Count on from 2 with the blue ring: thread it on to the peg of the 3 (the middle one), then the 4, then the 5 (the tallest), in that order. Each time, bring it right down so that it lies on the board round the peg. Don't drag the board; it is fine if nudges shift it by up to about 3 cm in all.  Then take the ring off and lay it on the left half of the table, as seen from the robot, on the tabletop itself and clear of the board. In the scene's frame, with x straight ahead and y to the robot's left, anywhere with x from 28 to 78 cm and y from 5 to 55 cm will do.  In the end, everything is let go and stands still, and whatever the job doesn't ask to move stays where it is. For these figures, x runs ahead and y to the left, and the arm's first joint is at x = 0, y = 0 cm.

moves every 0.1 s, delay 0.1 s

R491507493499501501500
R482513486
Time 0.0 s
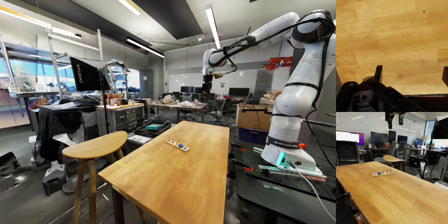C512 R583516489506599514436514424083e660436392

R468523476498502502500
R456531468498503503500
R449538462497504503500
R445542459497504503500
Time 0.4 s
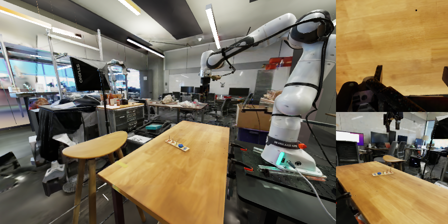C512 R573523481505599512436513424083e657436393

R446543458497504503500
R447544459497504503500
R449545461497504502500
R451546463497504502500
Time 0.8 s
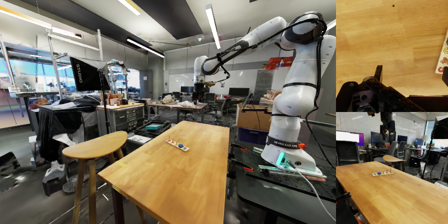C512 R558536468504599510434510425083e650437397

R452549465498504502500
R452551466498504502500
R453554467497504502500
R454556469497504502500
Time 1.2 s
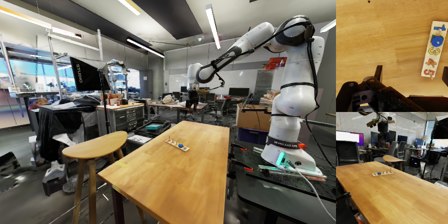C512 R544551458503600508433508426083e640439401

R456560472497504502500
R458562474496504502500
R461566478496504502500
R464569480496504502500
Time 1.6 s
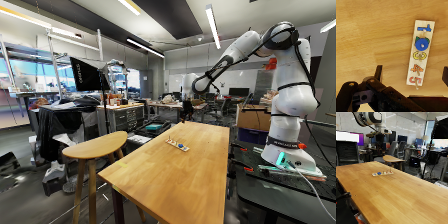C512 R534570449501600505432505427083e627444406

R469571485497504502500
R473573488497504501500
R478568493498504501500
R482563496498504501500
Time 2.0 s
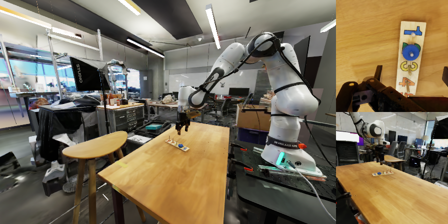C512 R528591443500600502430501429083e615452412

R486553500499503501500
R488544502
R490533503
R492524504
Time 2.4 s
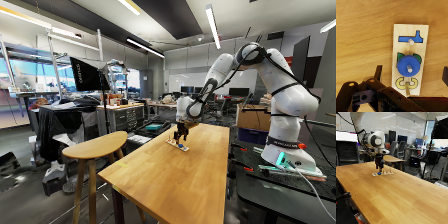C512 R526606442500600499429499430083e606460416

R493516505
R494510505
R497504504
R500501503501500499500
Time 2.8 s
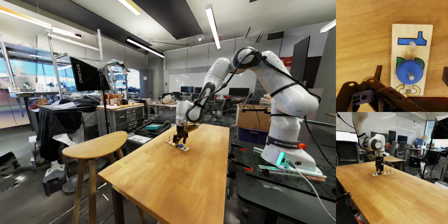C512 R525610442499600499429499430083e604463417

R500499502
R500499502
R500499502
R500499502
R500499502
R500499502
R500499502
R501499502
hold
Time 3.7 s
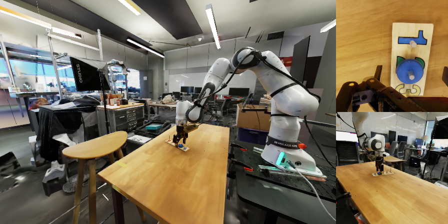C512 R525610442500600500429499430083e603463417

hold
hold
hold
hold
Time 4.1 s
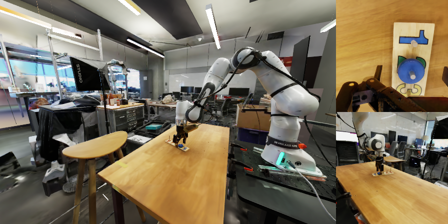C512 R525610443500600500429500430083e603463417

R504496499499500499500
R507492499499500498500
R506493499
R504493500
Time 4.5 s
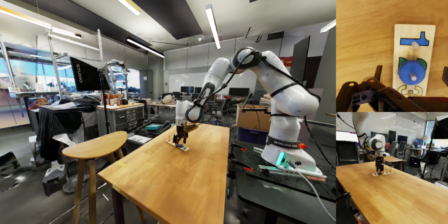C512 R526610443502600500429501430083e603463417

R500495501500500501500
R497498502500500502500
R497498501
R497499501
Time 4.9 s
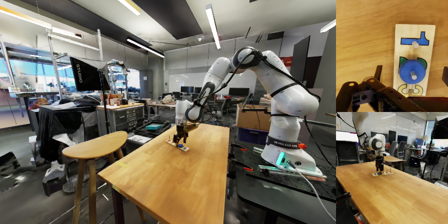C512 R526609443502600500429501430083e604462417

R498499501
hold
hold
R499500500500500502460
R498500500500500502460
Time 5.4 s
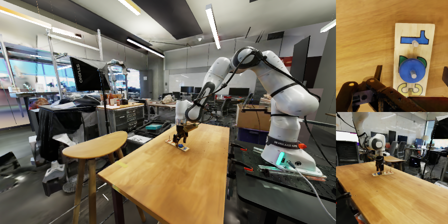C512 R526609443502600500429501430081e604462417

R498500500500500502460
R499500500500500502460
R500500500500500501460
R502501499500500501460
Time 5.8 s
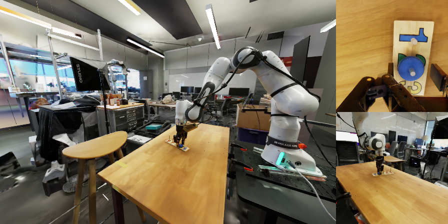C512 R525609443500600500429500430045e604462417

R503501499500500500460
R503501499500500500462
R507490497498500499462
R511480495497500498462
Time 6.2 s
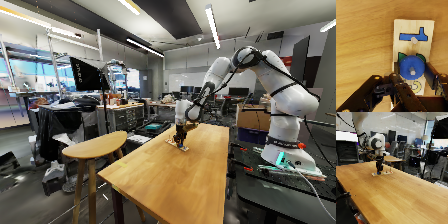C512 R525609443500600500429500430038e604462417

R510472495497500498490
R508465494497499498490
R498470499497499498490
R490479504497499499490
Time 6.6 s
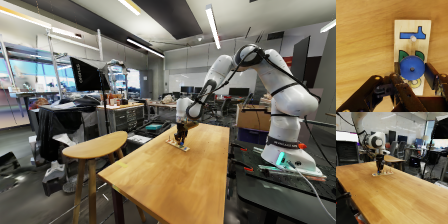C512 R526603444500600500428500431038e607460417

R481488514497499498490
R473495522497498498490
R474501520498498498490
R477508516
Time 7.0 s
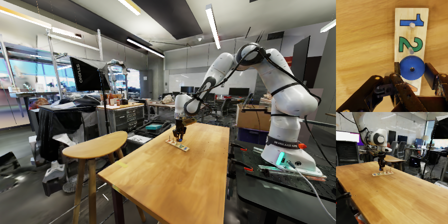C512 R521599449500600501428500431038e607459417

R485509507499499499490
R492507502
R494503500
R494500500
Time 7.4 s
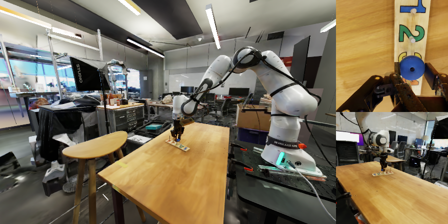C512 R520602450500600500428500431038e605462419

R494499500
R494499500
R494499500
R494500500
R496501499
R498501499
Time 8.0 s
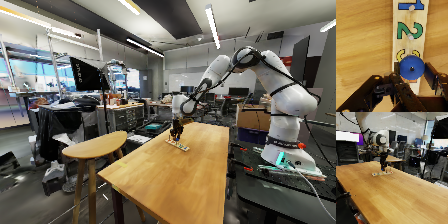C512 R518601451500600500428500430038e605462419

hold
hold
hold
hold
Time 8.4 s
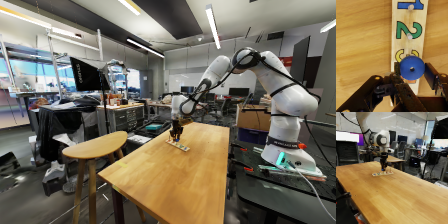C512 R518601451501600500429500430038e604463419

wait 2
R502499501
R502499501
R502499501
R502499501
R502499500
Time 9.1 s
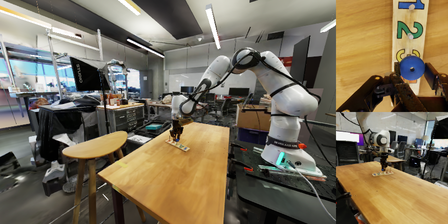C512 R518602451501600500428500430038e604463419

R501499500
R500501500
R499504500
R498507501
R497510501
R497509501
R496510502
R495511502
R495512502501500502490
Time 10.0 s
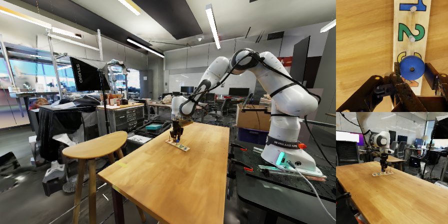C512 R519604451502600499428501430038e603464419

R494513502
R494514502
R493514503
R493514503501500503490
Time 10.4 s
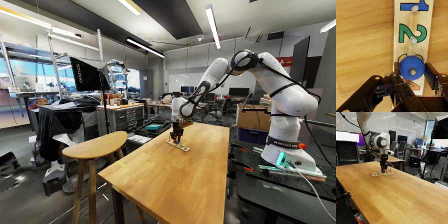C512 R519606451502600499428500430038e602465420

R493514503501500503490
R493512503501500503490
R493512502
R492512502
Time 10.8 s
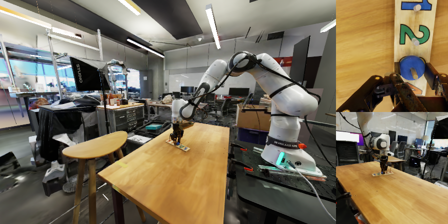C512 R519609451502600499428500430038e601467420

R492514502
R493517502
R500500500500500500490
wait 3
R500501500500500500514
R500502500500500500508
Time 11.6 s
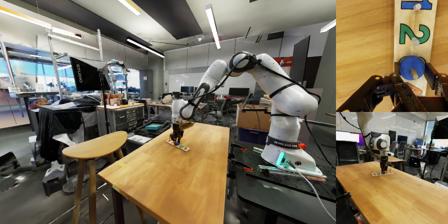C512 R519609451501600499428500430038e601467420

R500502500500500500508
hold
R500501500500500500460
R500501500500500500460
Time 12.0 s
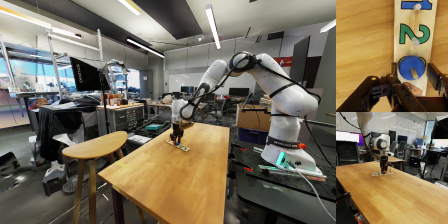C512 R519609451501600499428500430043e601467420

R500501500500500500460
R500501500500500500462
R504489498499500500462
R508477495498499499462
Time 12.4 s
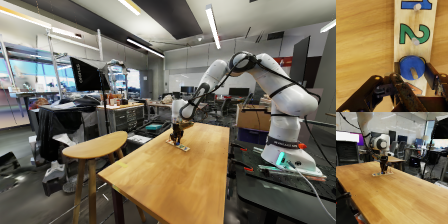C512 R519609451501600499428500430038e602466420

R508466495
R507457496
R498463502
R491474507499500501490
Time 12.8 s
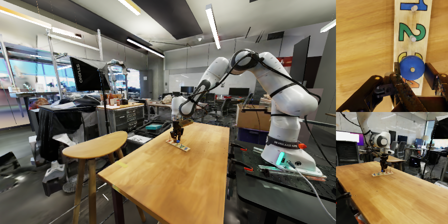C512 R519601451503600498429500430038e603464419

R483486516
R475494523500500502490
R477501522
R481508517
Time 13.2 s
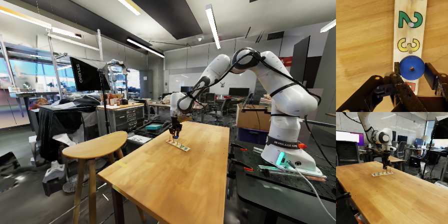C512 R514596456501600498429500430038e604463420

R488509510501500501490
R493506505
R496502503
R496499503
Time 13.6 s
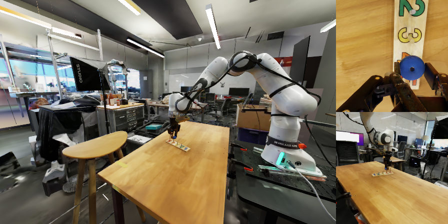C512 R513599457501600498429499430038e602466421

R496499503
R496499503
R496499503
R496499503
R497499503
R498500502
R498501502
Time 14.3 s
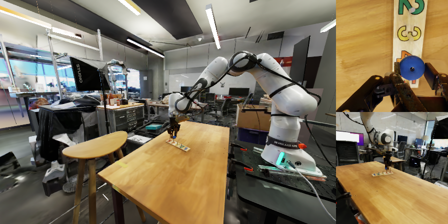C512 R512598458501600498429499430038e602466421

R499501502
R499501501
hold
hold
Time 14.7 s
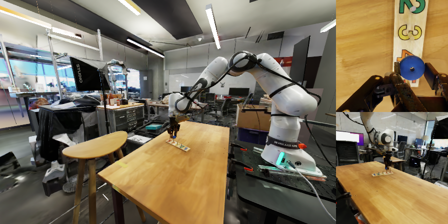C512 R512598458501600499429500429038e602466421

hold
hold
hold
hold
hold
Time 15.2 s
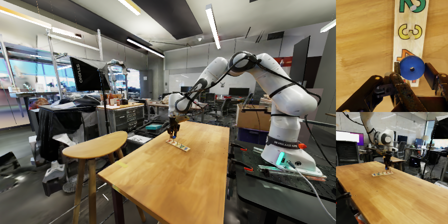C512 R512599458500600499429500429038e602466421

R499503500
R499506500
R498508500
R498509500
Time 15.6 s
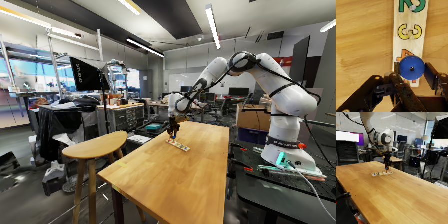C512 R512600458500600499429500430038e602467421

R497510501501501501490
R497510501
R498510501
R499510500
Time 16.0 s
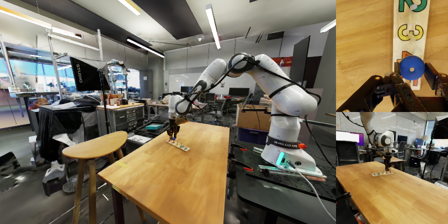C512 R511603458499600500428499430038e601468422

R499510500
R499510500
R499510501
R499510501
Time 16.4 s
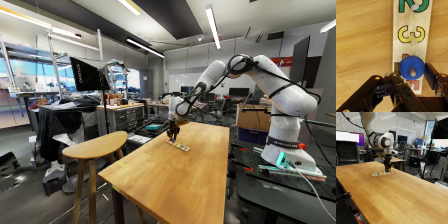C512 R511605458499600500428499430038e600470423

R499510501
R499511502
R499508502
R499508502
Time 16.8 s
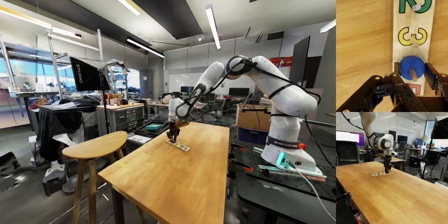C512 R512608458499600500428499430038e599471423

R499508502
R499509502
R499512502
R500500500
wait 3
R500501500500500500514
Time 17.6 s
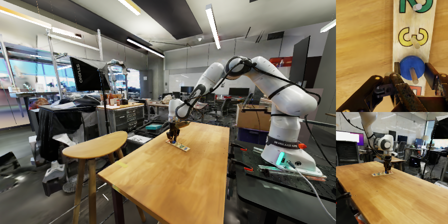C512 R511609458499600500428499430038e599472423

R500502500500500500508
R501502500500500500508
hold
R501501501500500500460
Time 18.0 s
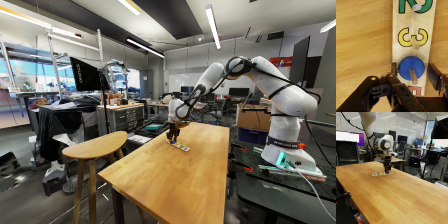C512 R511609457499600500428499430045e598472423

R501500501500500500460
R501500502500500500460
R501500501500500500462
R507489498498500498462
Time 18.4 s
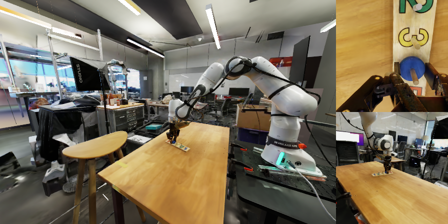C512 R511609457499600500428499430038e598472423

R514479494496500497462
R514470493496500497490
R513463493496499497490
R512459492496499497490
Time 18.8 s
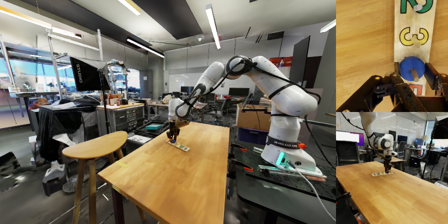C512 R512605458500600500428500430038e600470422

R512459491496499498490
R502468497496499498490
R493478503496499499490
R485487511496499498490
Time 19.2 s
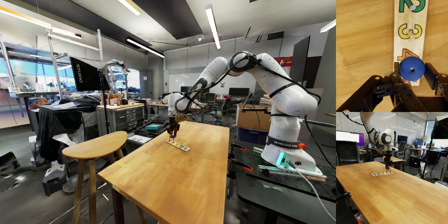C512 R511596459501600500428501431038e602467421

R479493518496498498490
R481500516496498498490
R485507513497498498490
R490508507498498500490
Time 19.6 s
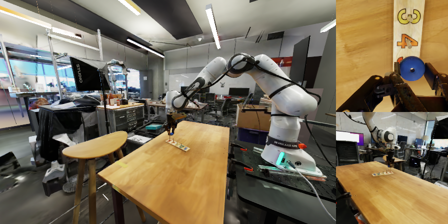C512 R506595464501600501427501431038e600469422

R493505504499498501490
R496501501
R496498501
R497498501
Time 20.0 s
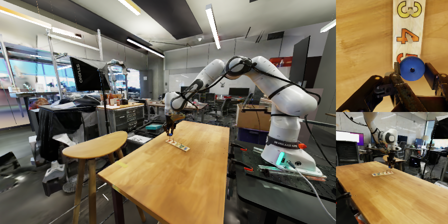C512 R505596465501600501427501431038e599471423

R498498501
R498498500
R498499500
hold
hold
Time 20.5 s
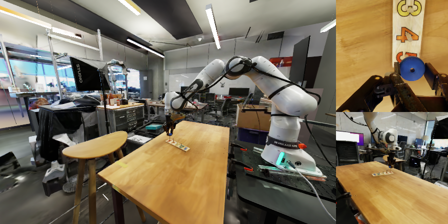C512 R504596465501600501428501431038e599471423

hold
hold
hold
hold
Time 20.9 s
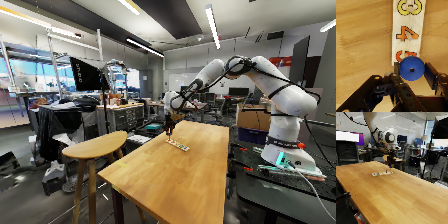C512 R504596465501600501429501430038e599471423

hold
hold
hold
hold
